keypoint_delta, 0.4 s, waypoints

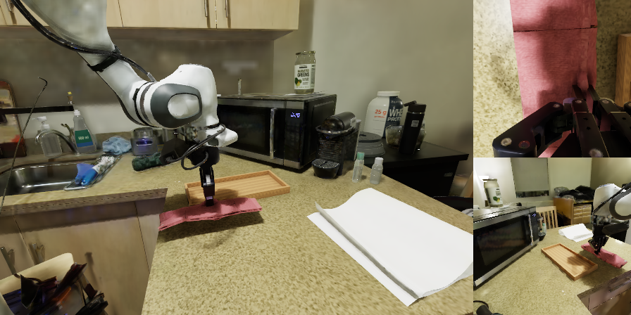R -85 314 532, 2 100 -1, -22 2 98, 9. Camera 375, -1 33 94, 100 3 0

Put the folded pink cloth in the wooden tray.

R500459502494501511499500493
